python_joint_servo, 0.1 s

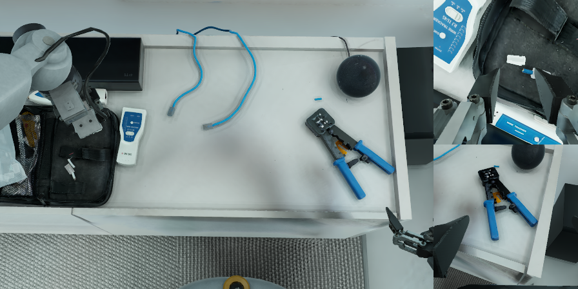R joints -119 71 72 137 26 -28 -34, 308 -319 161, 80 25 -55, 30 -95 0, 98. L joints -45 -44 109 -83 -1 -33 52, 486 330 57, -6 -3 -100, -50 87 0, 37. Camera 156 47 1091, 27 0 -96, 2 -100 0
right.servo_j([-2.077, 1.237, 1.248, 2.387, 0.447, -0.487, -0.588])
right.gripper.move(0.098)
left.servo_j([-0.787, -0.771, 1.898, -1.442, -0.024, -0.574, 0.906])
left.gripper.move(0.037)

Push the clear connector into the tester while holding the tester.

left.servo_j([-0.788, -0.770, 1.898, -1.445, -0.024, -0.576, 0.906])
left.gripper.move(0.038)
